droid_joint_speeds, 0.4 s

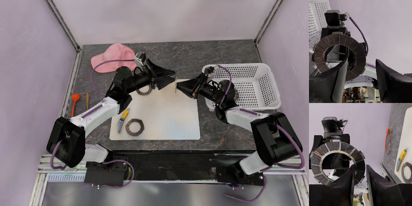R joints 24 93 39 54 -37 86, 320 -13 232, 47 88 3, 8 -1 -100, 19. L joints -25 78 46 34 35 -87, 311 26 310, 51 -86 4, -8 -1 100, 48. Camera -133 5 945, 44 10 -89, 11 -99 -6

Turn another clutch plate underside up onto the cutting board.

[0.00, 0.00, 0.00, 0.00, 0.00, 0.00, 1.00, -0.02, 0.01, 0.01, 0.00, -0.02, 0.00, 0.42]
